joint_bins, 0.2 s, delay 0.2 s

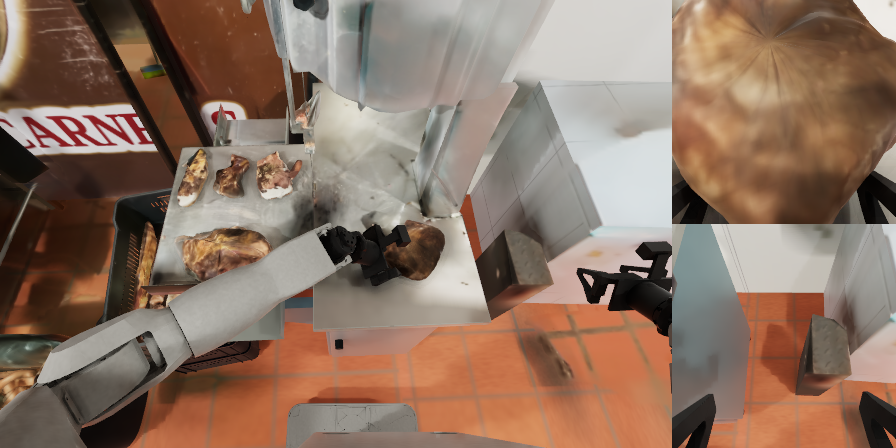R joints 31 -22 -27 112 -18 -39 22, 413 -500 233, 76 3 -65, 4 -100 0, 89. L joints 30 30 -67 -87 20 28 26, 494 -77 120, 17 -66 -73, -97 -23 -2, 89. Torso joints -37. Base. Head 0 61. Camera 160 59 890, 49 0 -87, 0 -100 0

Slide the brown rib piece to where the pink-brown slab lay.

128 128 128 128 128 128 128 252 124 112 132 134 130 137 113 254 128 128 128 128 128 128
